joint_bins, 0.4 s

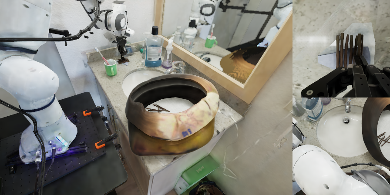R joints 32 35 8 -101 -6 135 43, 507 424 30, -2 1 -100, 1 100 1, 5. Camera 128 -498 565, 40 60 -69, 85 -52 3

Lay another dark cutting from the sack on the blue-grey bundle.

128 129 128 129 128 128 128 1
